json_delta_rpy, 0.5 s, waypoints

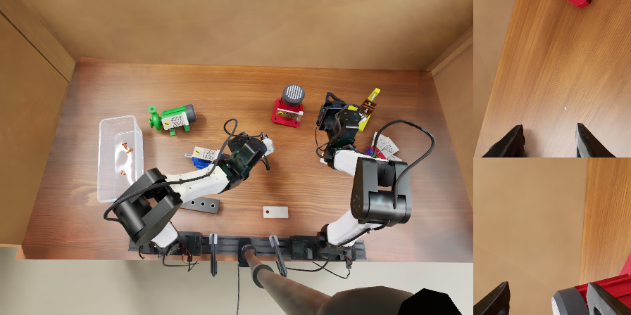R 477 -263 166, 97 4 -25, -25 5 -97, 53. L 343 18 127, 83 -6 -55, -53 -39 -75, 33. Camera -37 23 930, 36 2 -93, 4 -100 -1

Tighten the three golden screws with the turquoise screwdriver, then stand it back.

{"right": {"grip": 0.57}, "left": {"position": {"x": -113.3, "y": 148.1, "z": 34.4}, "rotation": {"roll": 2.8, "pitch": 31.4, "yaw": -2.0}, "grip": 0.41}}
